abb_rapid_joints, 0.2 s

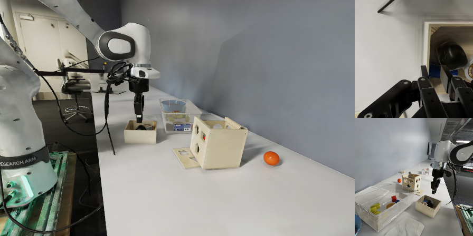R joints -2 -26 7 -157 4 132 23, 370 34 113, 1 0 -100, 34 94 1, 23. Camera 205 -636 344, 43 85 -31, 90 -44 5
MoveAbsJ [-1.9,-25.6,7.3,-156.6,4.3,132.1,22.7], vmax, fine, tool0;
g_MoveTo 23.3;

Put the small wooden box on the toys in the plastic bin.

MoveAbsJ [-2.3,-19.6,7.8,-159.4,3.9,140.4,23.7], vmax, fine, tool0;
